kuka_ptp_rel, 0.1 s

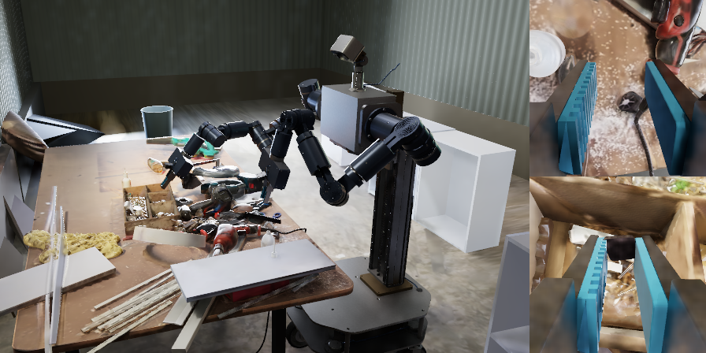R joints 161 -97 43 32 18 -64 -150, 731 -319 124, 62 -6 -78, 4 -99 11, 13. L joints -137 -99 138 -105 -34 121 -71, 443 162 214, 20 -21 -96, 0 -98 21, 23. Camera 994 1677 881, -32 -88 -34, -94 34 0

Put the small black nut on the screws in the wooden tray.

R: PTP_REL {A1 -0.21, A2 -0.04, A3 -0.02, A4 -0.53, A5 -0.08, A6 0.78, A7 -0.06}
R: GRIP(6.6)
L: GRIP(22.0)
